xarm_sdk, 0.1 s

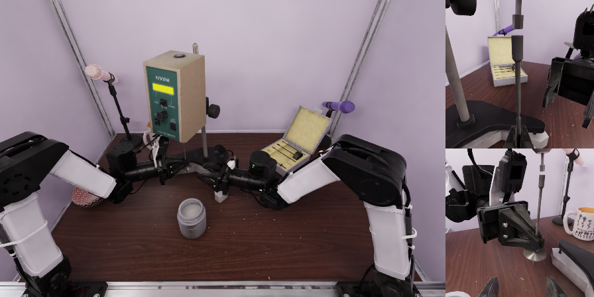R 294 56 172, 28 96 -2, 96 -28 -1, 44. L 333 119 174, 34 -94 -3, -94 -34 3, 3. Camera -166 -3 641, 77 0 -63, 0 -100 0
right.set_servo_cartesian([293.9, 56.5, 172.3, -155.0, -88.8, 48.6])
right.set_gripper_position(398)
left.set_servo_cartesian([332.6, 119.3, 174.0, 135.1, -87.2, -25.4])
left.set_gripper_position(23)

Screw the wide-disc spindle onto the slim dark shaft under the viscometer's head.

right.set_servo_cartesian([307.9, 60.8, 156.6, -181.1, -87.8, 92.7])
right.set_gripper_position(405)
left.set_servo_cartesian([333.6, 118.9, 179.4, 28.9, -89.4, 94.9])
left.set_gripper_position(0)
